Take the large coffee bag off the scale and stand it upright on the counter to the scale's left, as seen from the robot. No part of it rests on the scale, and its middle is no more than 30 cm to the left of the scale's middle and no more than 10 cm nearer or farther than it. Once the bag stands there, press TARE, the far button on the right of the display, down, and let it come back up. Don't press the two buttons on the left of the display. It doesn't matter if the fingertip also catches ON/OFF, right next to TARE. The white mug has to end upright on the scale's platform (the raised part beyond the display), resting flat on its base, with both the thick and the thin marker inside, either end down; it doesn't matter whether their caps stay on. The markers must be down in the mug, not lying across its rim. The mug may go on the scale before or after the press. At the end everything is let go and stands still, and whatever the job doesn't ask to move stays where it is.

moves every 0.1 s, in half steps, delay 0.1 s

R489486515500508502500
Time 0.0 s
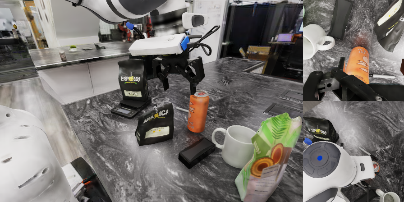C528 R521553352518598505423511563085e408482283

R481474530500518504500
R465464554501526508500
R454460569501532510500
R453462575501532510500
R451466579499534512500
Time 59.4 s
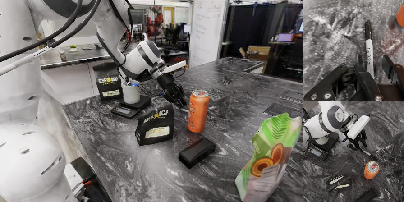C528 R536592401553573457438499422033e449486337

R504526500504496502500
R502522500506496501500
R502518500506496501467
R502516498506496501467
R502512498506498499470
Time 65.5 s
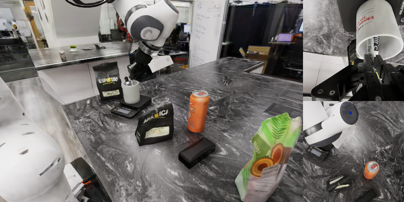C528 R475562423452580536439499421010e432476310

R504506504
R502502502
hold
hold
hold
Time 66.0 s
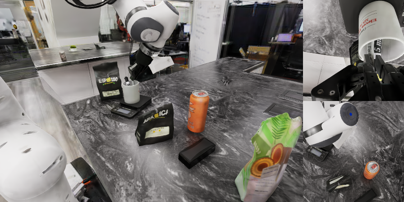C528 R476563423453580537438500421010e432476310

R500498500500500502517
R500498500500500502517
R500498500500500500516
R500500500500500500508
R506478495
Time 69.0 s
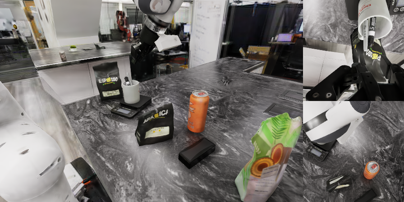C528 R481541419452580537438500421027e431476307

hold
hold
hold
hold
hold
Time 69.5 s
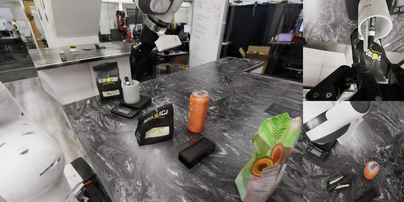C528 R481541419452580537438500421027e431476307

done
